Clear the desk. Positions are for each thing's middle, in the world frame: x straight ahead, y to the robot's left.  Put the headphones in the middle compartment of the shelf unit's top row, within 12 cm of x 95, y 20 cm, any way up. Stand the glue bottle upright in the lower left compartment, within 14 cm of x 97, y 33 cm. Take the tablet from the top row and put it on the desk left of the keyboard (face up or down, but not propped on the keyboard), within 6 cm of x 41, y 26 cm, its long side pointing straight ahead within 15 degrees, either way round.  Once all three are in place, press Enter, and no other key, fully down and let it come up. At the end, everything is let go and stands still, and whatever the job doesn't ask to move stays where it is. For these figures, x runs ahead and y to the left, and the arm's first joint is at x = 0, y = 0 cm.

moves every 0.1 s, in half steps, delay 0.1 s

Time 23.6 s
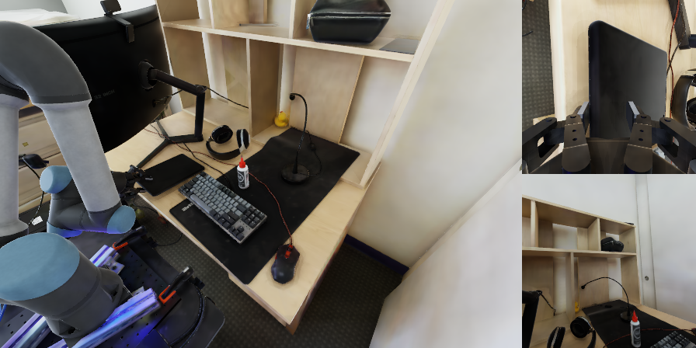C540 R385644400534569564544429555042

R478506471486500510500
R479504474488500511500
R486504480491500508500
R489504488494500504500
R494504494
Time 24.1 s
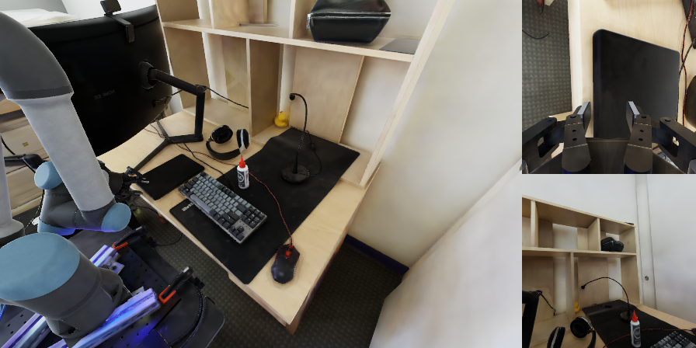C540 R382645396530575559547435559042

R497504497
R499504497
R499504497
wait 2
R499486497495500502500
R499468497494500506500
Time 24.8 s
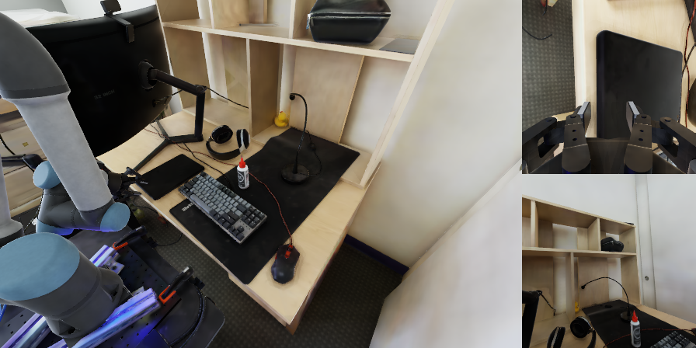C540 R381645396529576558548436560042

R506432502492506510500
R514402507492510516500
R547402531504528518500
R577408552516544520500
R611420578532564524500
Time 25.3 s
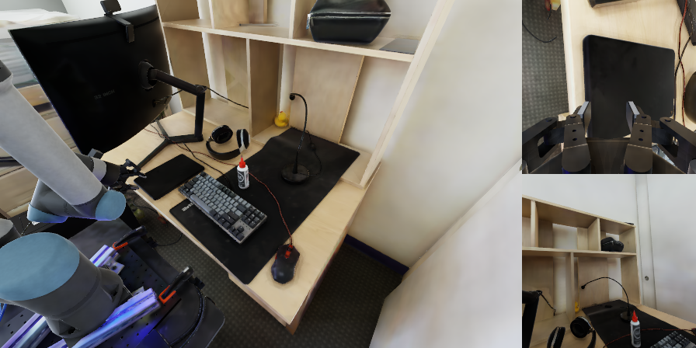C540 R383636397527579555554440559042

R636428597542578525500
R653438610550588528500
R663446615554594527500
R664460614556598528500
R665472612556600528500
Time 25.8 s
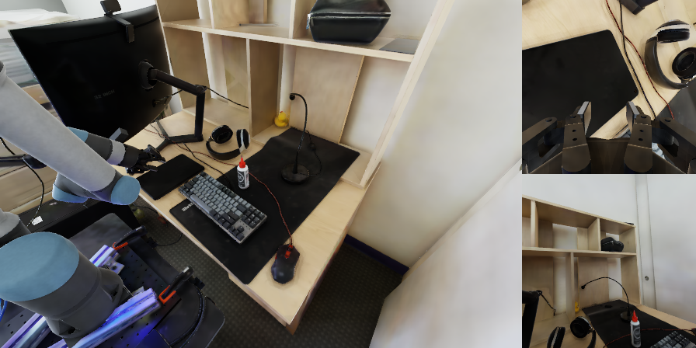C540 R399626409538573557577441525042

R660488608556600528505
R655502604556600528505
R651512603556600528508
R650518600558600528508
R646520599556600528506
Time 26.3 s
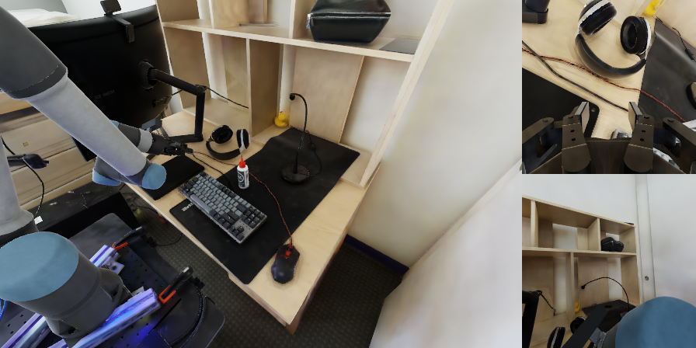C540 R425624427558564550581457461046

R645522596556598528505
R633522588550592526500
R624520583547584523500
R605518570540572520500
R592514559535562516500
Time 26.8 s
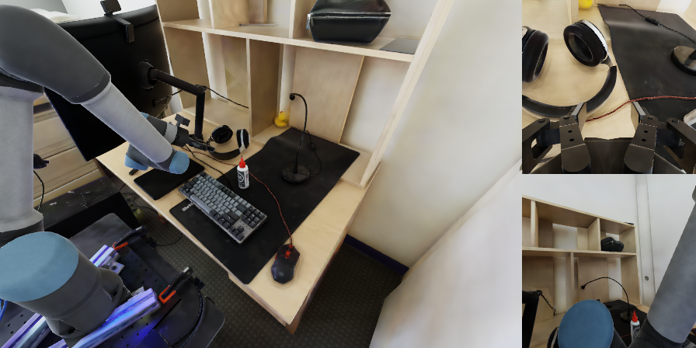C540 R445628441571561535555484418052

R571512546527548514500
R556508534520538509500
R537506521513524506500
R525504513508514503500
R514502507504508501500
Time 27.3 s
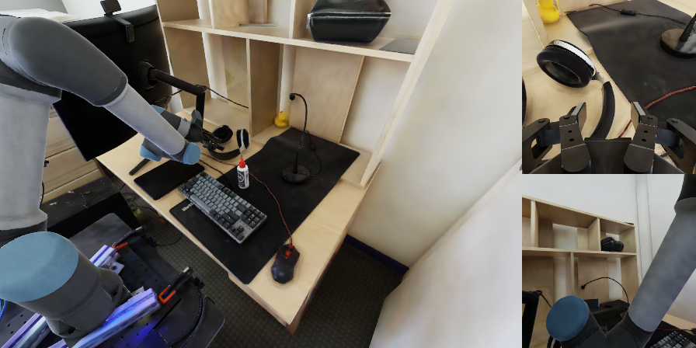C540 R455629447574562526534499406052

R509502503
R508500503
R506500502
R506500500
R504500499
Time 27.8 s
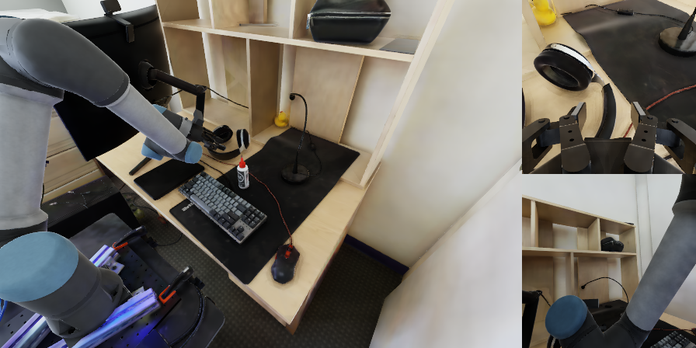C540 R456630448574562525532500405052

hold
hold
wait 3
R506512502
R513526505
R529552508500498500500
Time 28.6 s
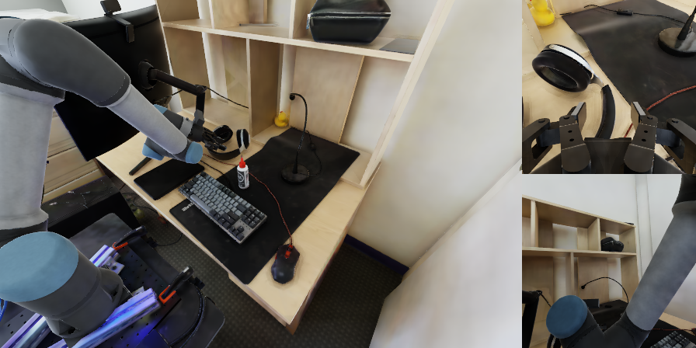C540 R457630448575562525531500405052

R540572512
R546582514
R546586514500496500500
R540578512
R534568512
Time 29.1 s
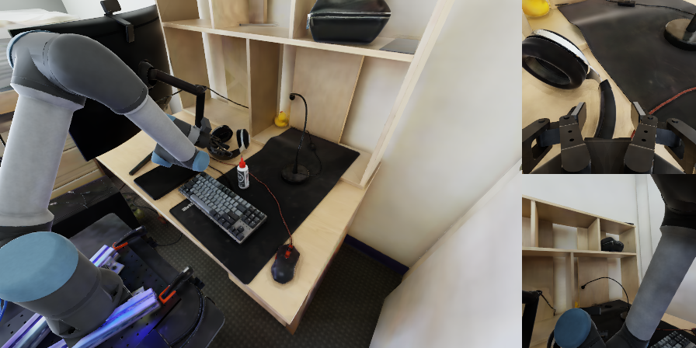C540 R462640449574562525532500405052

R525548508500498500460
R514530507500500500460
R509516505502500501460
R503508503
R501504503502500501461
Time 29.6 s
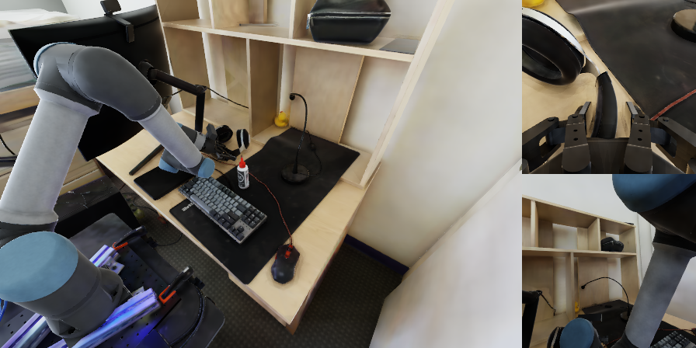C540 R466647451574562526533500406039

R500502500500500500475
R500502500500500500481
R500500500500500500482
R500500500500500500482
R500500500500500500482
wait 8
R501484496
R503466492
R508430484
R512398477
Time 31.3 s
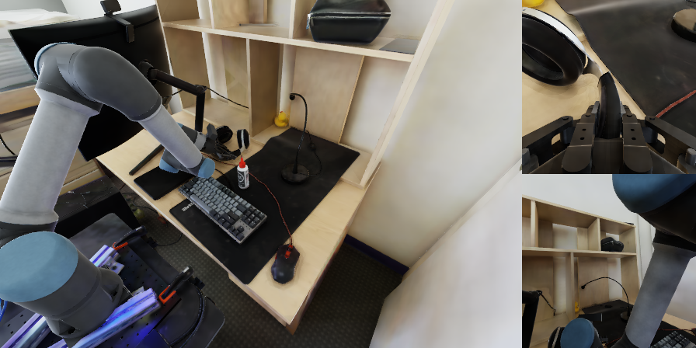C540 R466646450574562526533500406018

R515360474502498501490
R515334474504496499490
R514308477507494498490
R512288483511492499490
R511276487513488498490
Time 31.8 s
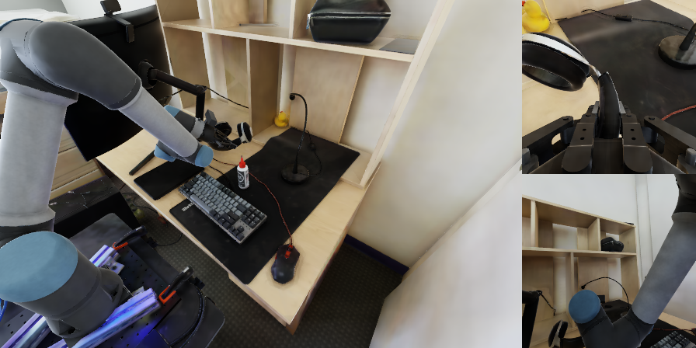C540 R468627447574562527534501406017

R508266488515488499490
R508262490515486499490
R508260490516486497490
R507260492516486497490
R507258492516486497490
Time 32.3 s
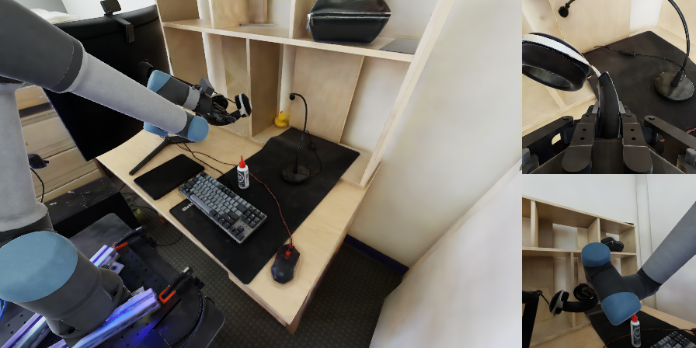C540 R470593446572560536540508409017

R507256492518486498490
R507256492518486498490
R505254491518484498490
R505254491518484498490
R504254493518484498490
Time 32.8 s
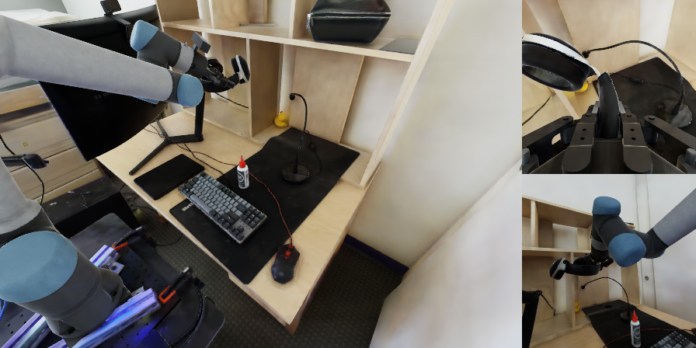C540 R471559446569556546547515413017

R506254494518486498490
R521262513516486497490
R537272534516486497490
R565318575513488498490
R588362613511492498490
